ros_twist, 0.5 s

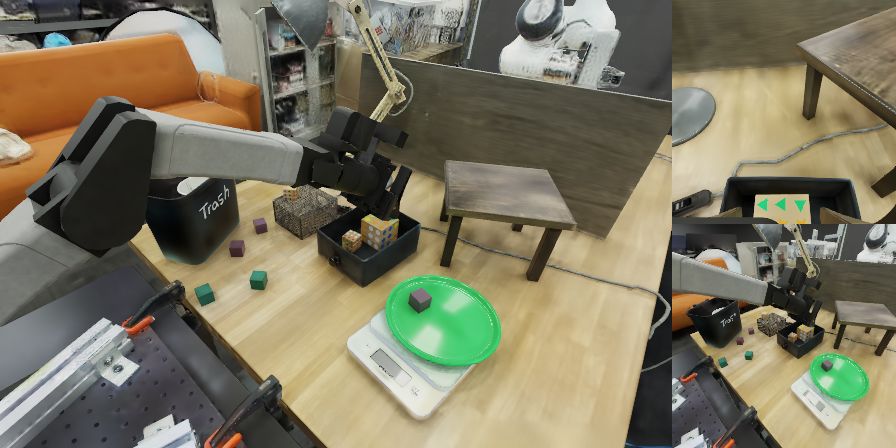R 685 -99 94, 85 -9 -51, -12 -99 -3, 67. Camera 188 -396 473, 62 52 -59, 64 -77 0

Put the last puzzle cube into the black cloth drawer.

twist: {linear: {x: -0.064, y: 0.078, z: 0.076}, angular: {x: -0.04, y: 0.15, z: 0.31}}
gripper: {position: 0.067}
